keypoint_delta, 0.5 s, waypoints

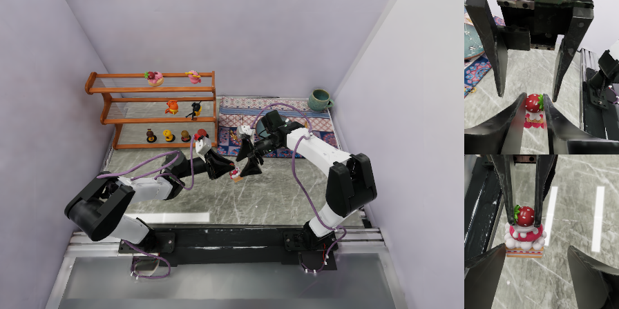R 45 688 369, -88 40 -27, -18 24 95, 77. L 7 661 357, 96 -9 25, 21 -30 -93, 22. Camera 859, 2 86 52, 100 -2 0

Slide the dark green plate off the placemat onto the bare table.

R543478507505538520514516517 L458479510486506555490493512
